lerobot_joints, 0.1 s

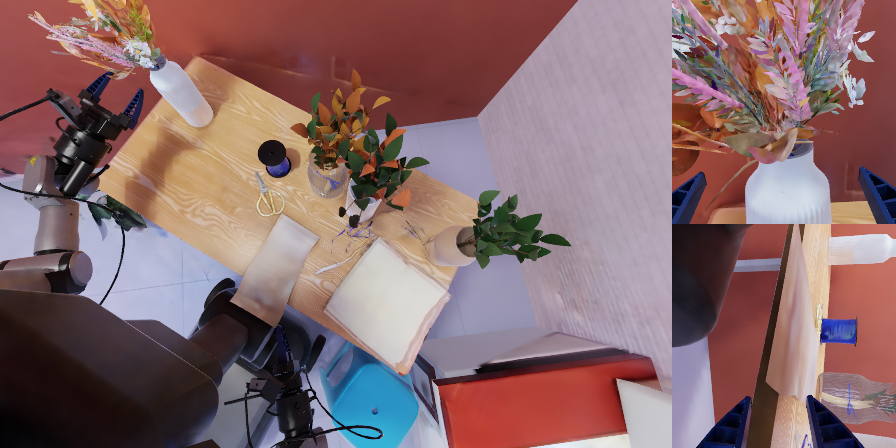R joints 1 -46 98 -65 125 74 -25, 80 -151 22, 66 69 -27, 22 16 96, 35. L joints -3 19 42 -76 -59 -46 16, 456 490 257, 99 -5 12, -5 -100 0, 95. Camera 290 -219 850, 18 10 -98, 48 -88 0
{"right_j1.pos": 0.7, "right_j2.pos": -46.0, "right_j3.pos": 97.8, "right_j4.pos": -65.3, "right_j5.pos": 124.7, "right_j6.pos": 74.2, "right_j7.pos": -25.5, "right_grip.pos": 34, "left_j1.pos": -3.3, "left_j2.pos": 19.1, "left_j3.pos": 41.7, "left_j4.pos": -75.5, "left_j5.pos": -58.6, "left_j6.pos": -45.9, "left_j7.pos": 16.1, "left_grip.pos": 93}

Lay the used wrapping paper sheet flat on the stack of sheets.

{"right_j1.pos": 0.5, "right_j2.pos": -44.5, "right_j3.pos": 98.1, "right_j4.pos": -62.2, "right_j5.pos": 125.4, "right_j6.pos": 75.1, "right_j7.pos": -24.7, "right_grip.pos": 34, "left_j1.pos": -3.3, "left_j2.pos": 19.1, "left_j3.pos": 41.7, "left_j4.pos": -75.5, "left_j5.pos": -58.6, "left_j6.pos": -45.9, "left_j7.pos": 16.1, "left_grip.pos": 94}
